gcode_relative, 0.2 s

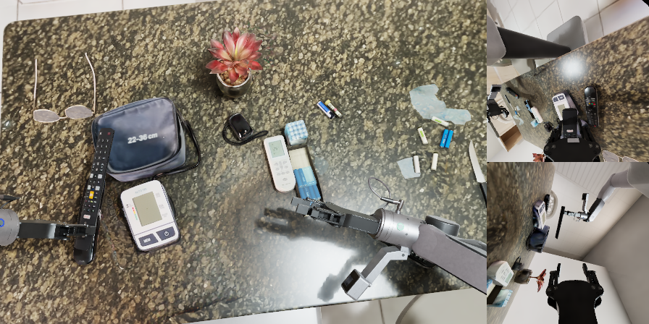R 319 -110 185, 29 95 13, -37 -2 93, 55. L 302 299 147, 6 -51 -86, 23 85 -48, 39. Camera 182 3 986, 27 -1 -96, -5 -100 0

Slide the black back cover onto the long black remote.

T1 G91 G1 X0.0 Y0.0 Z0.0 A0.0 B0.0 C0.0 S56.3
T2 G91 G1 X-3.2 Y56.0 Z-11.6 A12.1 B-0.8 C3.8 S0.0
